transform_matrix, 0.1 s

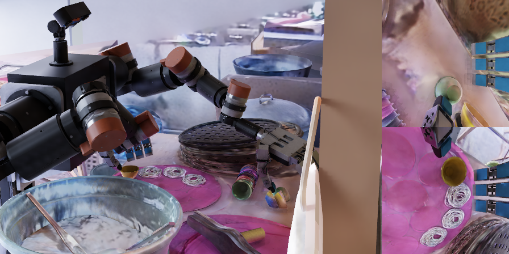R 162 77 76, 22 2 -98, -28 -96 -8, 64, tips -99 -56 141, -117 -137 144, -88 -151 140, -61 -167 137. L 674 96 40, -1 21 -98, 100 7 1, 61, tips -101 59 139, -111 134 142, -83 149 140, -54 161 136. Camera 894 -1679 825, -27 91 -32, 96 28 0
right matrix: 0.936 -0.277 0.218 0.162 -0.288 -0.958 0.017 0.077 0.204 -0.079 -0.976 0.076; gripper: 0.064; thumb: -0.099 -0.056 0.141; index: -0.117 -0.137 0.144; middle: -0.088 -0.151 0.140; ring: -0.061 -0.167 0.137
left matrix: -0.065 0.998 -0.008 0.674 0.975 0.065 0.212 0.096 0.212 0.006 -0.977 0.040; gripper: 0.061; thumb: -0.101 0.059 0.139; index: -0.111 0.134 0.142; middle: -0.083 0.149 0.140; ring: -0.054 0.161 0.136

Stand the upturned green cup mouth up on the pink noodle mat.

right matrix: 0.935 -0.276 0.223 0.163 -0.288 -0.958 0.019 0.077 0.208 -0.082 -0.975 0.101; gripper: 0.068; thumb: -0.099 -0.057 0.141; index: -0.117 -0.136 0.144; middle: -0.088 -0.150 0.140; ring: -0.060 -0.166 0.137
left matrix: -0.065 0.998 -0.009 0.674 0.976 0.066 0.210 0.096 0.210 0.005 -0.978 0.040; gripper: 0.063; thumb: -0.100 0.059 0.139; index: -0.111 0.133 0.142
